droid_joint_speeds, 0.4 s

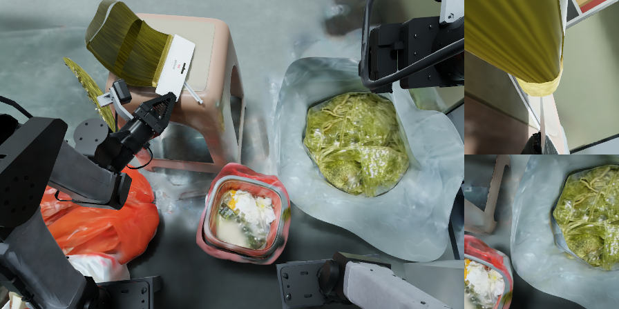R joints -14 78 100 -84 -7 -13, 277 -275 711, 47 1 -88, 0 -100 0, 94. L joints -11 121 28 88 29 -55, 399 65 481, 76 -65 -8, -29 -44 85, 1. Camera 75 -41 1011, 33 -3 -95, -9 -100 -1

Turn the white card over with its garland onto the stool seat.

[0.00, 0.00, 0.00, 0.00, 0.00, 0.00, 0.00, 0.03, -0.02, 0.00, 0.00, 0.02, -0.08, 1.00]
